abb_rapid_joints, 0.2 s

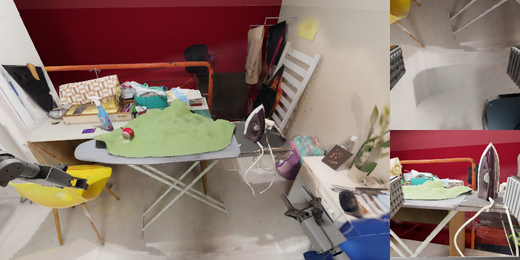R joints -108 73 71 -78 30 -55 3, 502 -371 117, 92 33 22, 34 -94 -1, 81. L joints 62 85 -90 -114 -18 110 -23, 507 452 152, 44 -3 -90, -9 -100 -1, 81. Torso joints 206. Base. Camera 55 -2 724, 82 0 -58, -1 -100 -1
T_ROB_R: MoveAbsJ [-108.4,73.4,70.6,-78.5,30.0,-55.1,2.7], vmax, fine, tool0;
T_ROB_R: g_MoveTo 80.6;
T_ROB_L: MoveAbsJ [62.4,85.0,-90.0,-114.4,-18.2,110.0,-22.8], vmax, fine, tool0;
T_ROB_L: g_MoveTo 80.6;
Set_torso [206.0];
Set_base [0.0,0.0,0.0];

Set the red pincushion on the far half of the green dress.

Set_base [9.2,2.6,-0.3];
